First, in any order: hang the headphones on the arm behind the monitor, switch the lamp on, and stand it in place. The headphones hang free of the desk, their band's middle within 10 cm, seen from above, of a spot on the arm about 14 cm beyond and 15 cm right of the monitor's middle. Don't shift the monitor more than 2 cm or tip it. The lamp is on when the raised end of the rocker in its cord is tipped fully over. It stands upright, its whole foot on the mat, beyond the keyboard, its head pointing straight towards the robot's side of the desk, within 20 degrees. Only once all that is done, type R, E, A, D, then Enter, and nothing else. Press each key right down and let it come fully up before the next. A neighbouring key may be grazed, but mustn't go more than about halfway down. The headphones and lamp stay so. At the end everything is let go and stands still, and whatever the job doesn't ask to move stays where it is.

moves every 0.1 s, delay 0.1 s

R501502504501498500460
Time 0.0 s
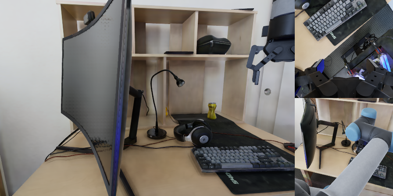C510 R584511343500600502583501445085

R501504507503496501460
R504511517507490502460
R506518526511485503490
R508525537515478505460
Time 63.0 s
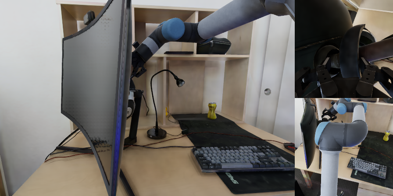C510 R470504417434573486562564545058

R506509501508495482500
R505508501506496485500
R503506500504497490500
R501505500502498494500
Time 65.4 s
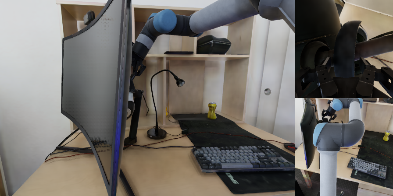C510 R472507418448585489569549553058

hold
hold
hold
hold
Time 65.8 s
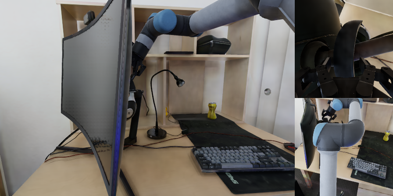C510 R472507418448585489569549553058

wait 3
R502497500
R504495500
R508487501
R512480502
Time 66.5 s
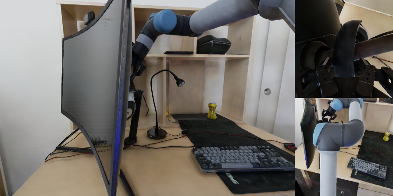C510 R472507418448585489569549552058

R517471504
R521465506
R534465517500507497500
R547466528500513494500
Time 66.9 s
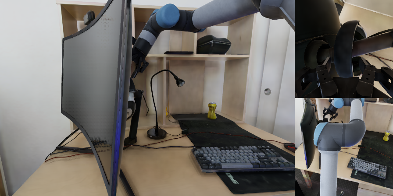C510 R477501419448585489570549552058

R561472542499521490500
R572478552499528487500
R579494554497532485500
R583509554495535483500
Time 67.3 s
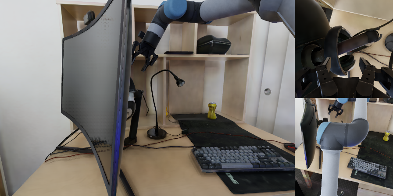C510 R492494429455589497582543538058

R584526549493536483500
R584537545492536482500
R576556537491536482500
R568571530490535481500
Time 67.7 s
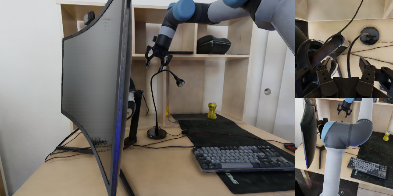C510 R512500440468595503595531509058

R561585524490535481500
R556594520490535481500
R553598518489534481500
R551601517489534481500
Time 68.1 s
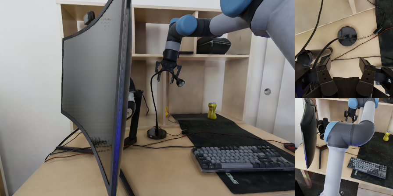C510 R526520446484599502596516478058

R551602516489534481500
R550602516489534480500
R549600515490533481500
R547597514490532481500
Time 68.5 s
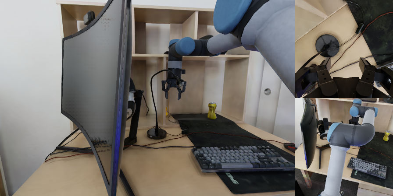C510 R538544449500600494587497451058

R543588512491529483500
R539579512492526485500
R532566510493522487500
R527556509494519489500
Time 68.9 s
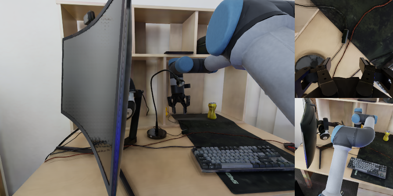C510 R548565452511598485572482433058

R520542507496514492500
R515531505497510494500
R510520503498506497500
R506513502499504498500
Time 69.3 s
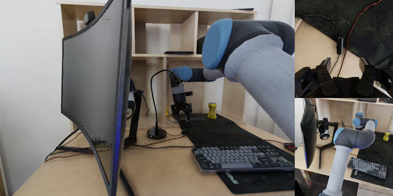C510 R553574453516597480562475426058

R504507502
R502505502
R502503502
R501502501
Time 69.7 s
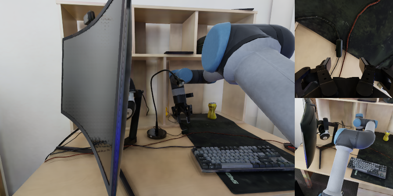C510 R554575454516597480561474425058

R501502501
hold
hold
hold
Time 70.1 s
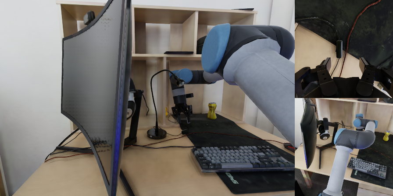C510 R554576454516597480560474425058

hold
hold
R499506501500500500480
R498513503500500500480
R497523504500500500480
